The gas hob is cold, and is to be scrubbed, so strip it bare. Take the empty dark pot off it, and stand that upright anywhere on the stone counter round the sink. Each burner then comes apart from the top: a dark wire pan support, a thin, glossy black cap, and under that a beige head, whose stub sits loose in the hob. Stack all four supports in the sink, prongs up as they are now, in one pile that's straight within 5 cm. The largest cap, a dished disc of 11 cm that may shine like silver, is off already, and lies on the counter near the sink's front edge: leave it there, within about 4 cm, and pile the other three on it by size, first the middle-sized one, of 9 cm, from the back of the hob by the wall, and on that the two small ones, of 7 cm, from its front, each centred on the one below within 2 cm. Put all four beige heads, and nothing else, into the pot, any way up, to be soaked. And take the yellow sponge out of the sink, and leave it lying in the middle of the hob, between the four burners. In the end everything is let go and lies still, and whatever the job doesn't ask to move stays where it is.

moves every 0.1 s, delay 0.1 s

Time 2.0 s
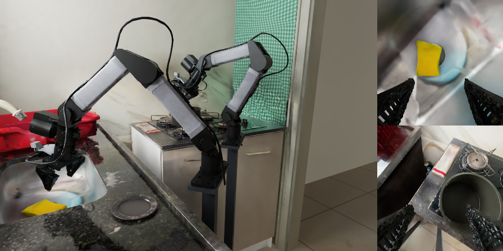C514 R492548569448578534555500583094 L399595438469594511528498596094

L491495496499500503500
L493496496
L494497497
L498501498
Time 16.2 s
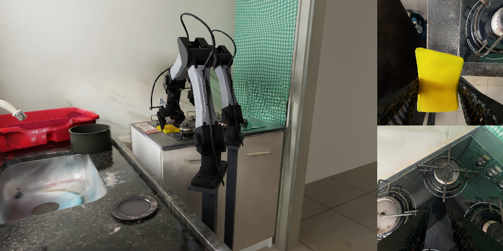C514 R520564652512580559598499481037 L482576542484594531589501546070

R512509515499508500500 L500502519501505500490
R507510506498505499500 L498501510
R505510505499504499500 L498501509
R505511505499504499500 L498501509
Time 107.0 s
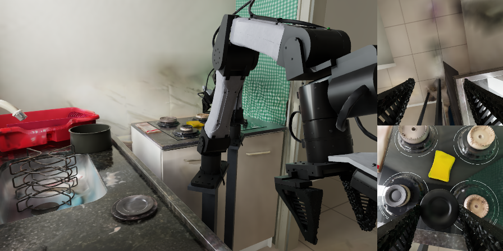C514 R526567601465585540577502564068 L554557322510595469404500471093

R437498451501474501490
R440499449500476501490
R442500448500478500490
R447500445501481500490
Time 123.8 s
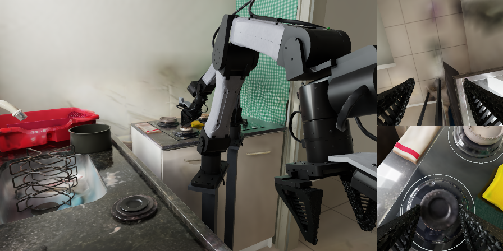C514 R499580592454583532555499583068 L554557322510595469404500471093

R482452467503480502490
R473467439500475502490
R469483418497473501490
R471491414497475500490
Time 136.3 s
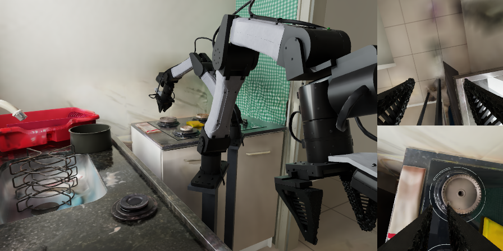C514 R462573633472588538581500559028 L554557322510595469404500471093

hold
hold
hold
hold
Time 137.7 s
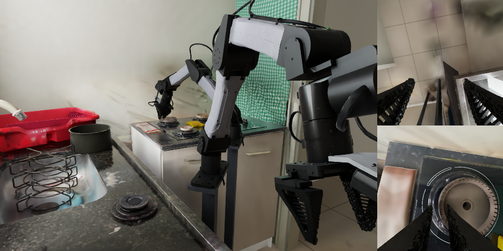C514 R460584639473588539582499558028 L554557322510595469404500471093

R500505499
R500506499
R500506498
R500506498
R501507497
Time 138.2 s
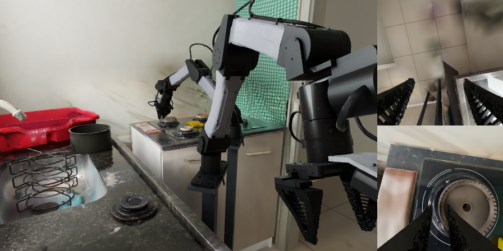C514 R460584639472588540582499558028 L554557322510595469404500471093

R501506497
R501504498
hold
hold
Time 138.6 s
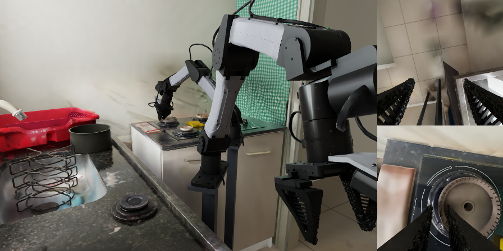C514 R460586639473588539581499558028 L554557322510595469404500471093

hold
R500500499500500501473
R500500499500500501473
R500499499500500500493
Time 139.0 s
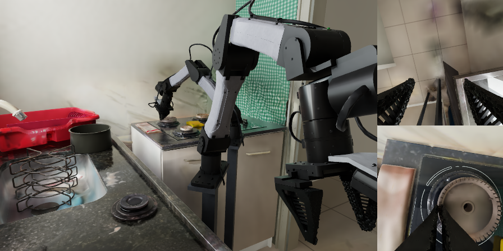C514 R460586639473588539581499558007 L554557322510595469404500471093

R501499498499500500494
R501499499499500500494
R500499499500500500494
R496485504502500502494
R492472509505500504494
R491461509505499505494
R491450510506499505494
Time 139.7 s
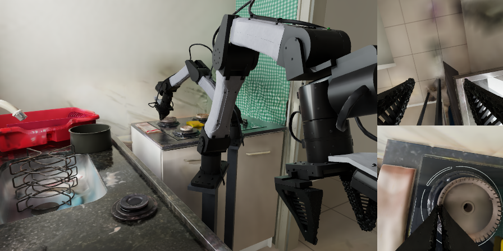C514 R460586639473588538581499559007 L554557322510595469404500471093

R486430505508493506494
R482414499510487508494
R478417472509482507494
R475422448508479507494
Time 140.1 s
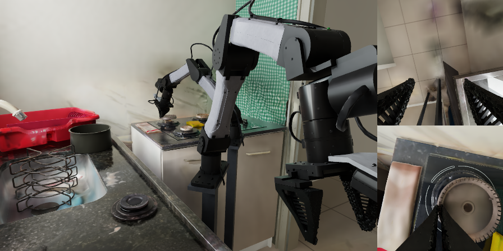C514 R460577636470589534576501565007 L554557322510595469404500471093

R474437428507479505494
R470456415504477504494
R470468415503478503494
R472470420504480504494
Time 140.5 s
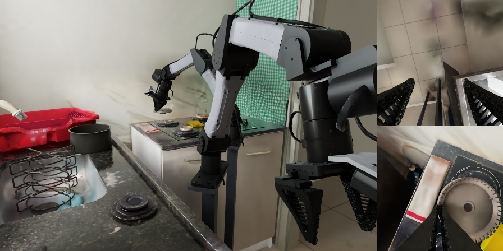C514 R454569610464590525560502580007 L554557322510595469404500471093

R472466424505481506494
R471462425506481507494
R471461425505481508494
R472463425505481508494
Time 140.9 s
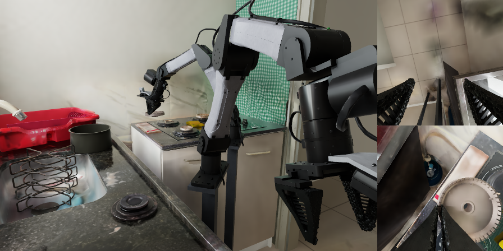C514 R448566584460590517542502591007 L554557322510595469404500471093

R473465425505482508494
R473466425504482508494
R473466424504482508494
R473466425503483508494
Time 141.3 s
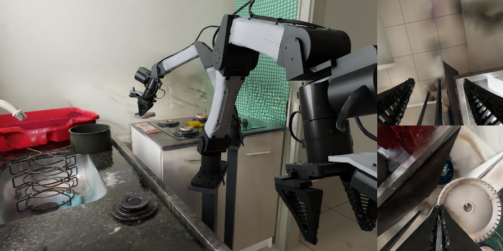C514 R440564559456590508521502598007 L554557322510595469404500471093

R474465425503483509494
R473463425503484509494
R470460425502484510494
R468462424502484510494
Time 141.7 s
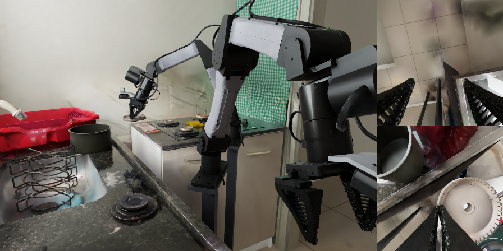C514 R434560533454589498500502600007 L554557322510595469404500471093

R470471425501485508494
R473479426501485505494
R476482438501488504494
R478480449501490506494
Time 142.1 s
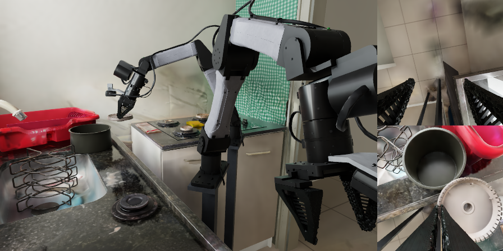C514 R427557509454588489481502598007 L554557322510595469404500471093

R484479470501495506494
R488480484501498506494
R491481492501500506494
R491482494501500506494
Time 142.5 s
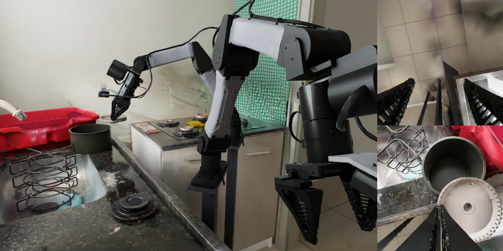C514 R425557503453588487477502597007 L554557322510595469404500471093

R492482494501500506494
R492482494501500505494
R493485494501500505494
R495490496501500503494
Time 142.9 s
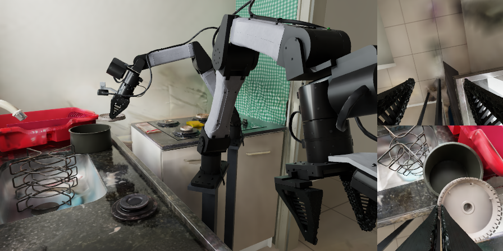C514 R424553502450586487476501597007 L554557322510595469404500471093

R499497499
R498497501
hold
hold
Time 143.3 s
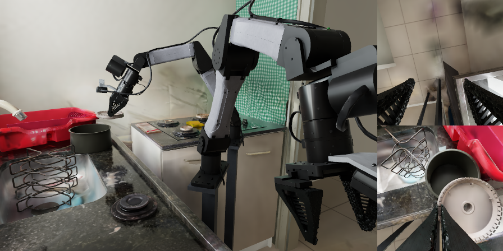C514 R423552501449585488476500597007 L554557322510595469404500471093

hold
R501502500
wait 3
R484502497499500502494
R468504493499500503494
R450506489499500505494
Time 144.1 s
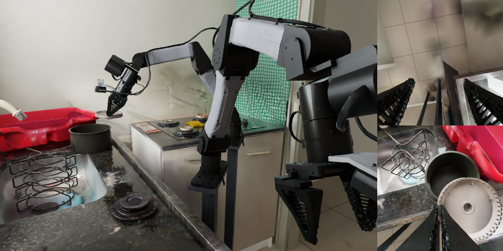C514 R420552501448585488477500597007 L554557322510595469404500471093

R443508487498500506494
R457515490497499502494
R475523493497498497494
R495529497495496493494
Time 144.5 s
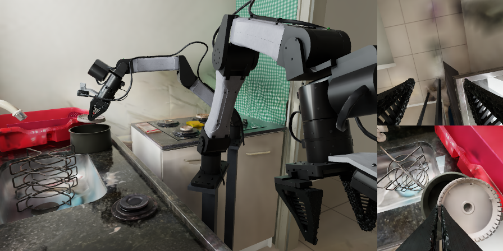C514 R403558497447584487477500597007 L554557322510595469404500471093

R505532499492494491494
R508531498490492492494
R505534501489492493494
R502538503489492494494
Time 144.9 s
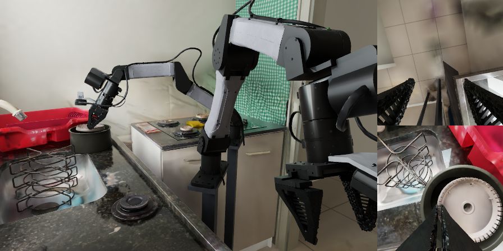C514 R404566495453586478472509596007 L554557322510595469404500471093

R501537502489492495494
R501526500492493497494
R500515499494494499494
R500506500496496500494
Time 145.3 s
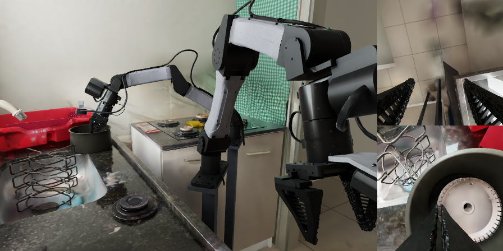C514 R403574496457585471469517594007 L554557322510595469404500471093

R501504501497497500494
R501505503498497500494
R501505503
R501506504
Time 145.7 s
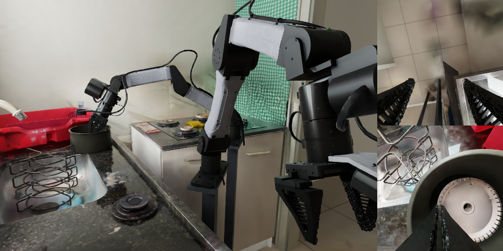C514 R403574495457584469468518593007 L554557322510595469404500471093

R501506504
R502505504
R501503503
hold
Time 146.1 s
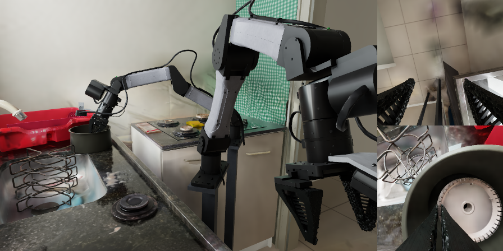C514 R403576496458584467466519592007 L554557322510595469404500471093

R500498499
R500498499
hold
hold
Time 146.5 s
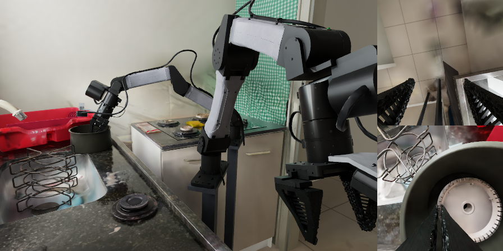C514 R403576496458584466466520592007 L554557322510595469404500471093

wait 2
R500499500500501500514
R500498499500501500512
R500498500500501500508
hold
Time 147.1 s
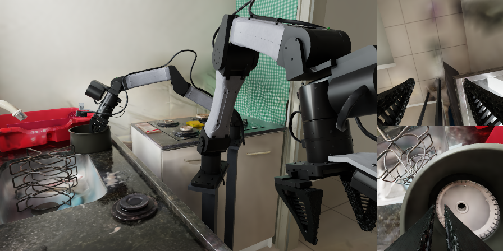C514 R403576496457584466466519592019 L554557322510595469404500471093

hold
hold
R495485499501501503500
R489470499501501507500
R502464501504504505500
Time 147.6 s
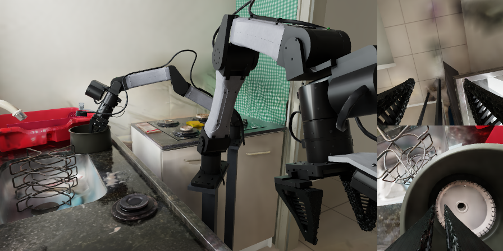C514 R402573496456583467466519592018 L554557322510595469404500471093

R518467503508506500500
R535470510509509497500
R540464510509511499500
R545460519506515503500
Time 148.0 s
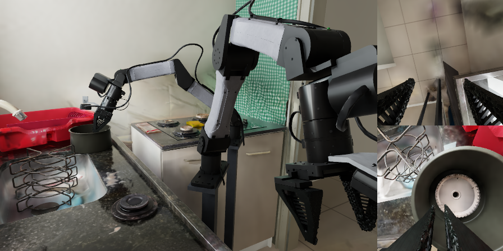C514 R410568499457587475472514595018 L554557322510595469404500471093

R547459529504519507500
R548470547503522506500
R545480559502523505500
R540493572502524503500
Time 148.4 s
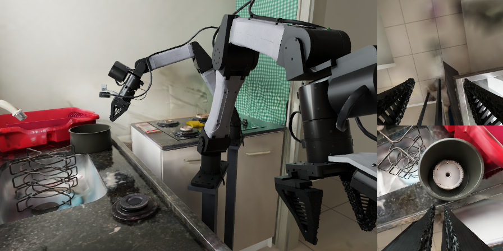C514 R428556509448584486488509599018 L554557322510595469404500471093

R538502579502525501500
R538504577502524500500
R538503575502522500500
R538501574502521501500
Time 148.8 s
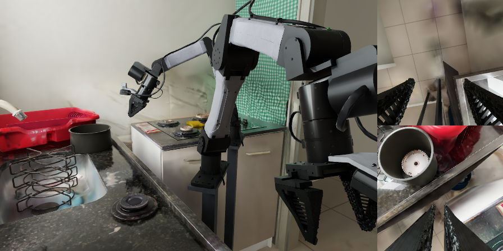C514 R441559535448585501514508599018 L554557322510595469404500471093

R538501574502521502500
R540502573502520501500
R541503572502520500500
R541504572502519499500
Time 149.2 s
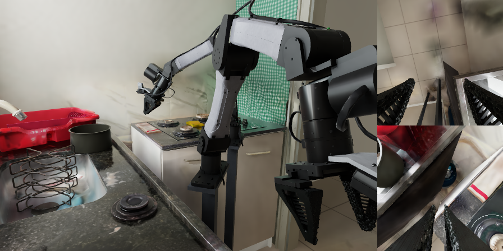C514 R453560557448585512535507593018 L554557322510595469404500471093

R540505571502518499500
R540505571502517499504
R541505569503517499500
R541505569502516499500
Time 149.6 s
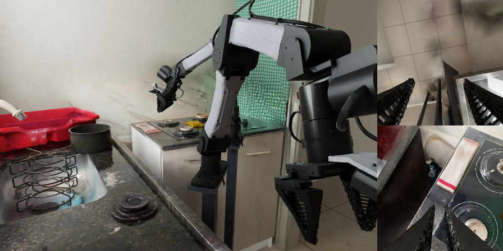C514 R467562582454585526557506582021 L554557322510595469404500471093

R541508568501516499500
R540511569501516498500
R536513570501515498500
R534509572501515499500
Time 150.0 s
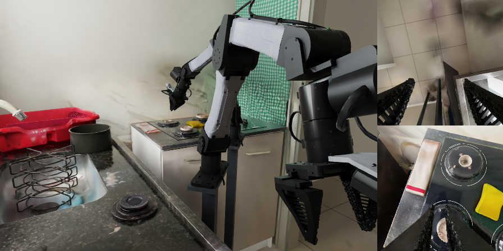C514 R482564605463586536574504567022 L554557322510595469404500471093

R535507574502516499500
R536507575502516499500
R537508574501517498500
R538509575501517498500
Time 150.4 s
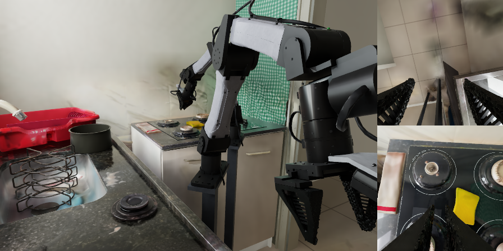C514 R497567632472585544587503549022 L554557322510595469404500471093

R540510574501518498500
R542512573500519497500
R543513572500520497500
R536512561500517498500
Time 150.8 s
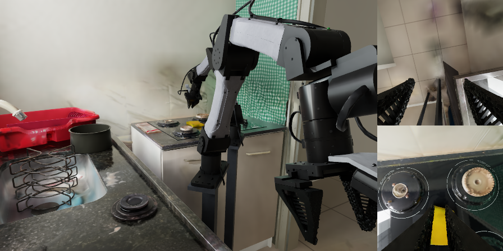C514 R509569657482585549595502531022 L554557322510595469404500471093

R531511549500515498500
R519509529500510498500
R510507515500506498500
R505507506499503498500
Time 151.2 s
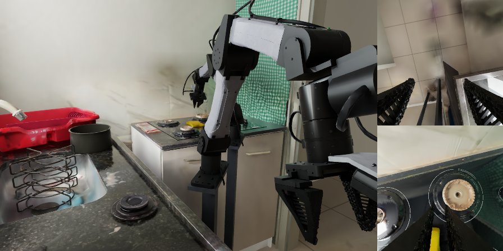C514 R516571668488585552598501521022 L554557322510595469404500471093

R503507505
R503508504
R503509503
R503508502
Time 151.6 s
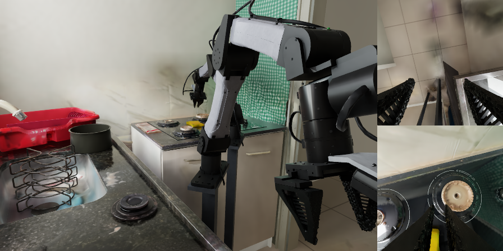C514 R516571669489585552598500520022 L554557322510595469404500471093

R502504502
R502500502
R501499501
hold
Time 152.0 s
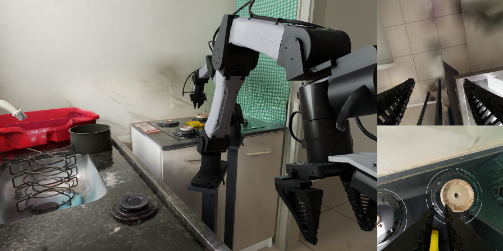C514 R517573669491585551598499519022 L554557322510595469404500471093

hold
R501510508
R501521516
R501529516
R501531513
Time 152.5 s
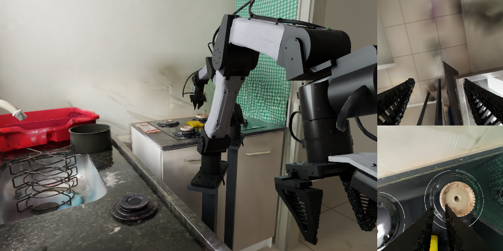C514 R517578672491586551598499518022 L554557322510595469404500471093

R499524508
R498517506
R498509504
R499506500
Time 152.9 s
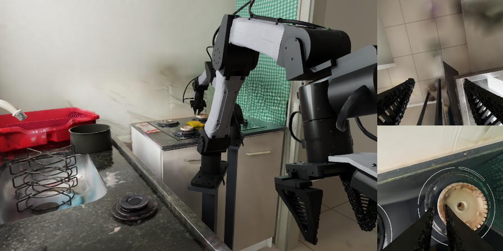C514 R517584675491585551598499518022 L554557322510595469404500471093

R499507498
R499507498
R499507498
R499507498
R499507497
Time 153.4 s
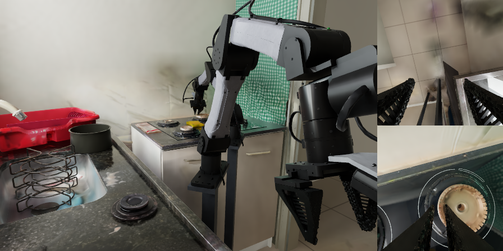C514 R517584675491585552598499518022 L554557322510595469404500471093

R499507497
R500506497
R500504498
hold
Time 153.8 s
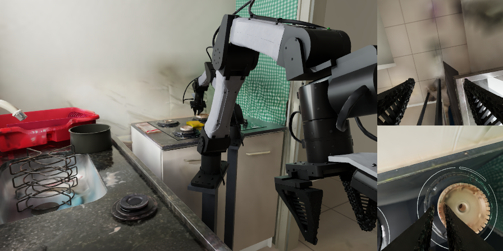C514 R517585675491585551598499518022 L554557322510595469404500471093

hold
hold
R500500500500500501478
R500500500500500501478
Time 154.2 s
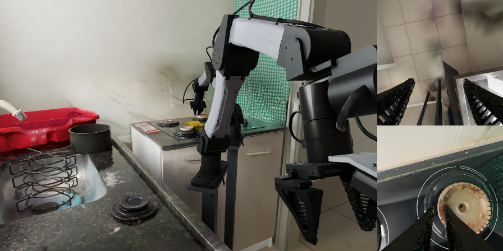C514 R517586675491585551598499518007 L554557322510595469404500471093

R500499500500500501494
R500499499500500500494
R500500499500500500494
R498485506503500501494
R497470512507500502494
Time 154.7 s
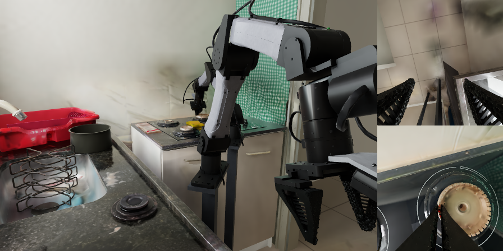C514 R517586675491585552598499519007 L554557322510595469404500471093

R496457513507499502494
R496445514508498502494
R489429502508491502494
R483419487508485501494
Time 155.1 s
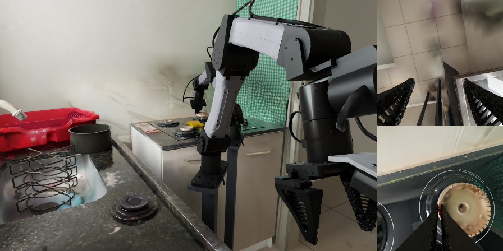C514 R517581675489586550598500521007 L554557322510595469404500471093

R471425461506480501494
R460431442507478501494
R452448428505477501494
R444462423504475501494
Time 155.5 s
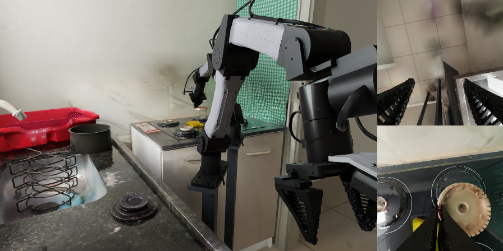C514 R513570661482587547594500535007 L554557322510595469404500471093

R445470424504476501494
R449470426505478502494
R451467428506479503494
R452466428506479503494
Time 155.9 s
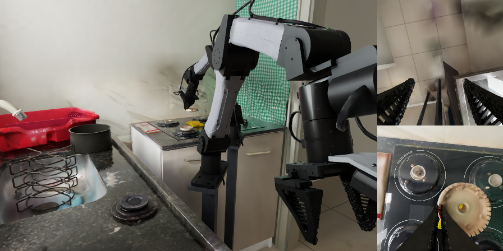C514 R495568631472588537581501559007 L554557322510595469404500471093

R452467429506479504494
R452469430506479504494
R453471430506480504494
R453472429505480504494
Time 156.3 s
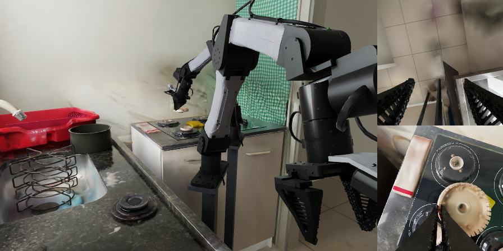C514 R481565607463588530565501576007 L554557322510595469404500471093

R454472429505481504494
R456473429505482505494
R458475428504483504494
R460476429503484504494
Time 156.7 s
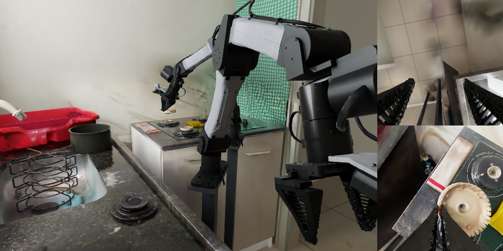C514 R465562582455587520543502590007 L554557322510595469404500471093

R460475429503484504494
R459474430503485504494
R456471431503485505494
R452471432503485506494
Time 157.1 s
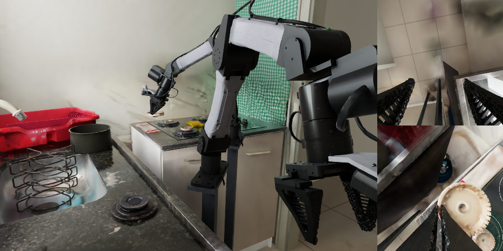C514 R453560557452587510522502597007 L554557322510595469404500471093

R453477432503485505494
R455481430502485503494
R455480430502485503494
R454479429502484504494
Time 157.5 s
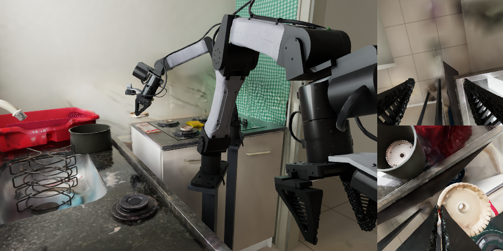C514 R439558533451587500502501600007 L554557322510595469404500471093

R454478429501484505494
R455478428501484505494
R462479439501486505494
R469480448501488505494
